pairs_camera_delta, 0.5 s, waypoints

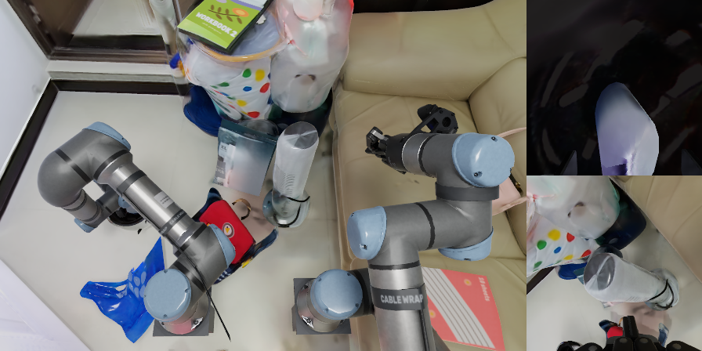R 253 -62 760, -21 -13 97, 72 65 24, 0. L -626 142 1502, -2 50 87, 9 87 -49, 87. Camera 1492, 2 -49 -87

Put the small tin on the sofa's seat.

R: position x=+5 y=+26 z=-20 rotation rx=+0.8 ry=-4.6 rz=+15.2 | L: position x=+0 y=+11 z=+18 rotation rx=+0.3 ry=-0.2 rz=-0.4 grip=-40
